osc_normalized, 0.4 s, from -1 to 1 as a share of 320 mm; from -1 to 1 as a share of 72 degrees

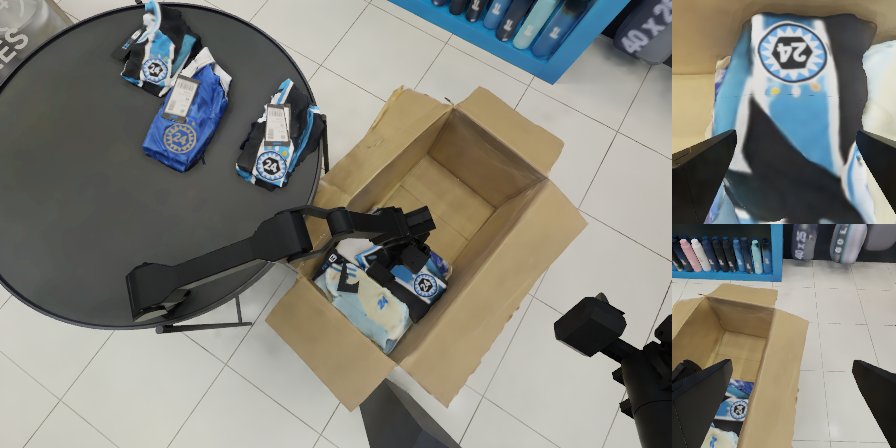R 347 -308 287, 76 0 -65, 2 -100 2, 86. L 365 -68 -214, -6 -44 -90, -99 15 -1, 86. Camera 147 0 753, 21 14 -97, 55 -84 0

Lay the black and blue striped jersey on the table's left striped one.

[0.000, 0.000, 0.000, 0.000, 0.000, 0.000, -1.00, -0.014, 0.006, -0.026, -0.006, -0.003, 0.003, -1.00]
